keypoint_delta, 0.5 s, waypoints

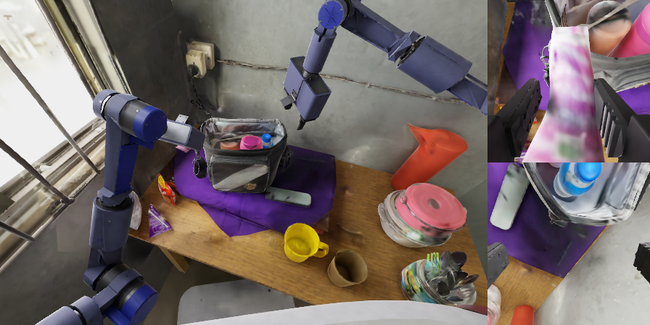R 159 399 536, -5 98 17, -30 -18 94, 81. L -158 426 451, 19 80 57, 94 1 -33, 31. Base. Head -8 50. Camera 769, 0 76 65, 100 -1 0

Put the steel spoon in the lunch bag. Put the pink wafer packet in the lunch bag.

R502500499502500496499499504 L575502579507501487520502494 B500500500 E500499
